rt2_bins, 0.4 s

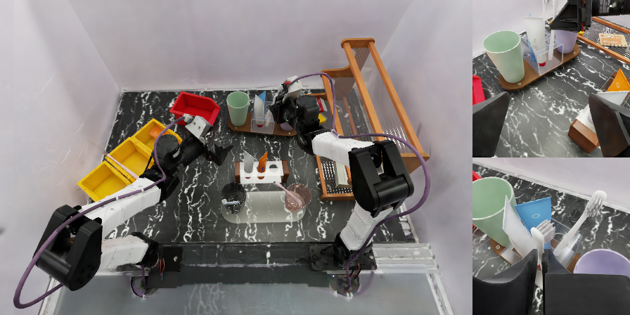R 495 -110 171, 88 45 -19, 44 -89 -6, 7. L 330 74 216, 70 -72 -4, -72 -70 0, 89. Camera -123 11 849, 51 2 -86, 0 -100 -2

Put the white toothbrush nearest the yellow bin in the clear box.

0 127 127 127 129 127 129 255 128 128 128 128 128 128 0
